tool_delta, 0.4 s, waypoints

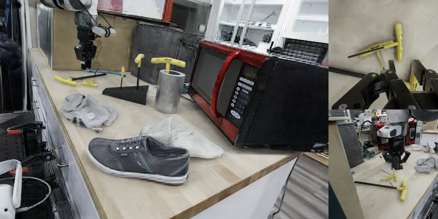R -321 216 910, 2 100 1, -21 2 -98, 34. Camera 306, 6 37 93, 99 -17 0

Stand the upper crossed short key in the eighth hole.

R497508511498498500501
